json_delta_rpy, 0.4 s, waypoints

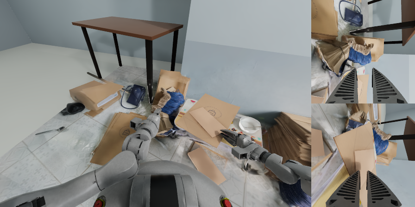R 528 -408 297, 86 31 -41, 38 14 91, 19. L 571 5 427, 87 -28 -40, 38 -12 92, 43. Base. Camera 45 26 975, 75 0 -66, 0 -100 0

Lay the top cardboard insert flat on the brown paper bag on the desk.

{"right": {"position": {"x": -49.4, "y": -21.3, "z": 69.9}, "rotation": {"roll": 0.4, "pitch": -0.6, "yaw": 0.0}, "grip": 0.17}, "left": {"position": {"x": 0.2, "y": -0.2, "z": 0.2}, "grip": 0.37}}
